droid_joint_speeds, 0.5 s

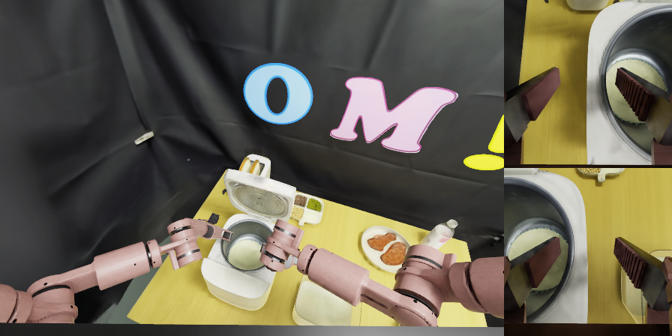R joints -62 116 60 -44 -31 67 83, 439 -102 171, 47 -17 -87, -36 -93 -1, 64. L joints -103 -109 132 -61 22 54 -48, 523 120 170, 47 -17 -87, -36 -93 0, 64. Torso joints 371. Base. Camera 60 -1 975, 70 0 -71, 1 -100 0

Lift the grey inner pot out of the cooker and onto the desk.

[0.07, 0.05, 0.07, 0.29, -0.09, -0.18, 0.11, 0.20, -0.01, -0.02, -0.01, 0.16, 0.04, -0.13, -0.06, 0.20, 0.000, 0.000, 0.000, 0.000]
